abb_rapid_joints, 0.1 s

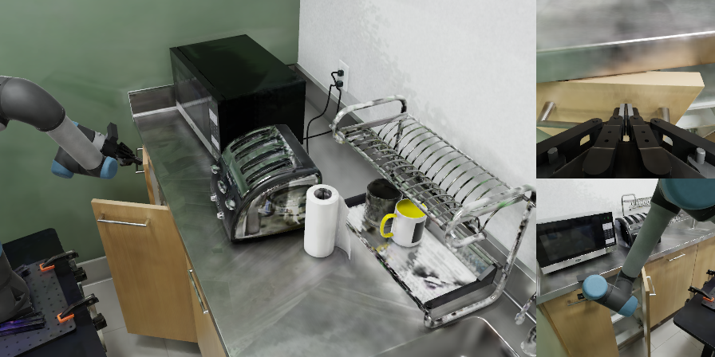R joints -140 -38 98 -186 -128 46, 563 450 -66, 75 -18 -64, -28 -96 -6, 1. Camera 122 -1112 1009, 44 67 -60, 83 -55 0
MoveAbsJ [-139.9,-37.7,98.5,-186.2,-128.3,45.5], vmax, fine, tool0;
g_MoveTo 1.4;

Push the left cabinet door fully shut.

MoveAbsJ [-141.2,-37.7,98.3,-187.0,-127.0,42.6], vmax, fine, tool0;
g_MoveTo 0.0;
